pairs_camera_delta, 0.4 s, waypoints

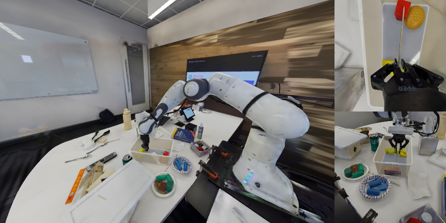R -175 326 843, 9 94 32, -14 33 -93, 20. Camera 649, 3 -94 -34

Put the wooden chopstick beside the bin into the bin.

position x=+23 y=-84 z=-26 rotation rx=-1.4 ry=+7.2 rz=+4.9 grip=+1
